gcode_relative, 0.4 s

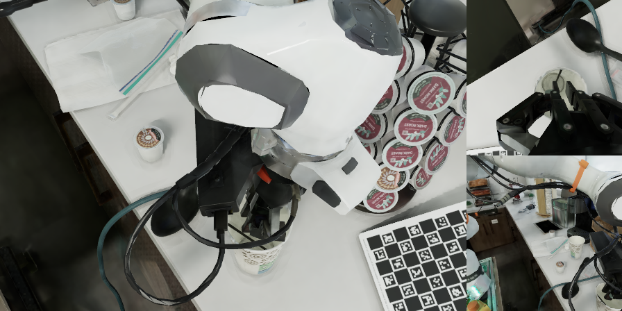R 439 -427 120, -19 13 -97, 54 84 1, 19. Camera 242 -663 719, 33 46 -83, 81 -59 -1

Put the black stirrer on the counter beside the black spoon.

G91 G1 X-3.2 Y1.9 Z-16.3 A-0.1 B0.2 C0.4 S18.4
